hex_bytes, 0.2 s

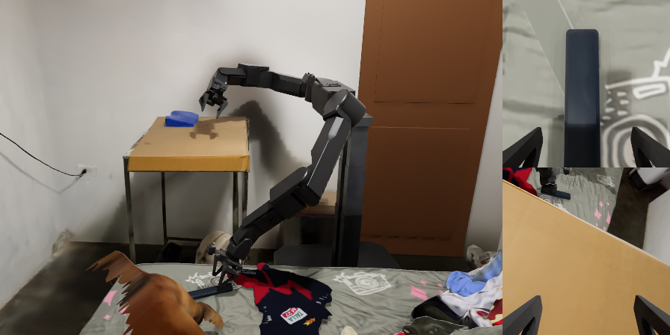R -181 443 1926, -17 61 -77, -84 -49 -21, 70. L -119 923 1362, -53 82 -22, -37 1 93, 70. Camera 585, 0 34 94, 100 0 0

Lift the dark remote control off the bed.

8008008008008008004CD7737CD81B80B7F37FF4BF
